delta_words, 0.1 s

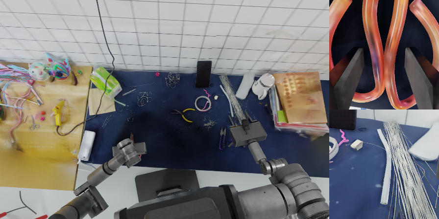R 376 1195 340, -21 38 90, 97 -2 23, 80. L -165 1274 159, 0 100 0, 99 0 14, 31. Camera 1287, 0 95 30, 100 0 0

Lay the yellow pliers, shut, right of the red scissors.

R left 2 up 1 L up 11 tipaway 0 close 2
